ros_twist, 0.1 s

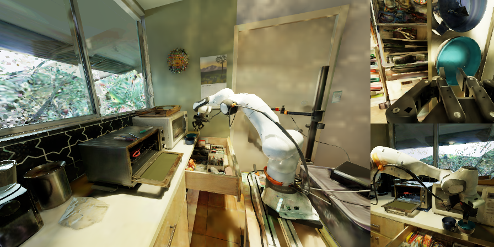R 590 -534 109, 31 3 -95, 95 10 31, 26. Camera 239 658 480, 36 -91 -23, -93 -36 -5

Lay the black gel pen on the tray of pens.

twist: {linear: {x: 0.024, y: 0.155, z: 0.071}, angular: {x: -0.10, y: 0.04, z: 0.25}}
gripper: {position: 0.026}
